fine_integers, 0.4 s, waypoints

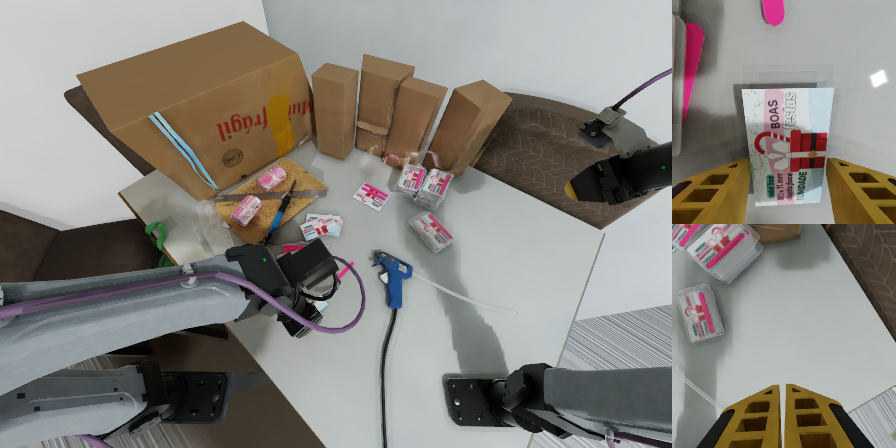R 331 -424 219, 36 14 -92, 34 -94 -1, 0. L 156 76 19, 1 -10 -99, -76 -65 5, 48. Camera 61 -2 547, 51 1 -86, 1 -100 0
33118,-42388,21905,-29608,-5158,-5986,0,15567,7605,1879,27727,-12812,854,4817

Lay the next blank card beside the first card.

33092,-42378,21929,-29604,-5146,-5961,0,15615,7593,2152,27700,-12792,731,6317
